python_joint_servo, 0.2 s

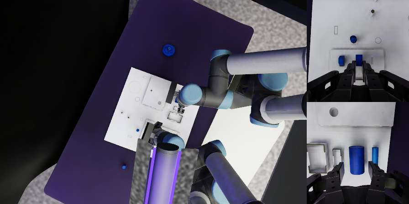R joints -163 -93 140 -136 -90 9, 294 -25 74, 0 0 -100, 13 -99 0, 42. L joints -222 -94 154 -165 -75 -45, 369 178 58, 35 2 -94, 7 -100 1, 11. Camera 373 134 1343, 3 -7 -100, -91 -42 0
right.servo_j([-2.848, -1.629, 2.436, -2.377, -1.575, 0.160])
right.gripper.move(0.042)
left.servo_j([-3.882, -1.649, 2.693, -2.872, -1.314, -0.785])
left.gripper.move(0.011)

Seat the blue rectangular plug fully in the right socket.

left.servo_j([-3.886, -1.647, 2.698, -2.883, -1.308, -0.786])
left.gripper.move(0.000)
